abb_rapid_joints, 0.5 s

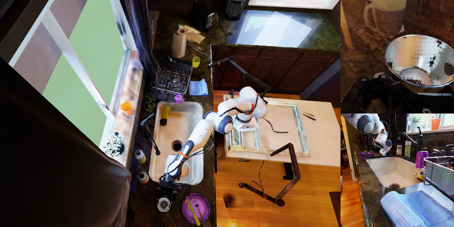R joints 29 74 37 -58 70 162 57, 562 723 25, 9 92 -38, 100 -9 2, 75. Camera 518 752 1428, 5 -46 -89, -99 -11 0
MoveAbsJ [28.7,73.7,36.8,-58.4,70.3,161.5,56.5], vmax, fine, tool0;
g_MoveTo 75.5;

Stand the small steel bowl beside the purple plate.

MoveAbsJ [29.3,73.3,35.6,-58.2,70.3,161.2,58.4], vmax, fine, tool0;
g_MoveTo 36.3;
